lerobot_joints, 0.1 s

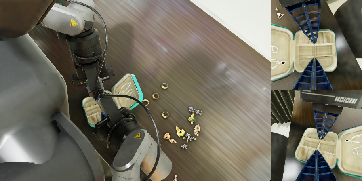R joints 6 -21 22 -104 118 -64 11, 201 6 30, 4 77 -63, 100 -5 0, 0. L joints -27 42 -50 -103 -113 -66 -25, 219 63 23, -17 -47 -87, -94 35 0, 1. Camera 32 -357 955, 28 35 -89, 78 -62 0
{"right_j1.pos": 6.2, "right_j2.pos": -21.4, "right_j3.pos": 22.2, "right_j4.pos": -104.0, "right_j5.pos": 117.7, "right_j6.pos": -63.9, "right_j7.pos": 11.2, "right_grip.pos": 0, "left_j1.pos": -26.7, "left_j2.pos": 42.0, "left_j3.pos": -50.4, "left_j4.pos": -103.4, "left_j5.pos": -113.2, "left_j6.pos": -66.3, "left_j7.pos": -25.4, "left_grip.pos": 1}

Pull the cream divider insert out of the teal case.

{"right_j1.pos": 6.4, "right_j2.pos": -21.4, "right_j3.pos": 22.3, "right_j4.pos": -103.7, "right_j5.pos": 118.3, "right_j6.pos": -63.7, "right_j7.pos": 11.4, "right_grip.pos": 0, "left_j1.pos": -27.0, "left_j2.pos": 42.7, "left_j3.pos": -50.0, "left_j4.pos": -105.1, "left_j5.pos": -112.9, "left_j6.pos": -67.1, "left_j7.pos": -26.6, "left_grip.pos": 0}
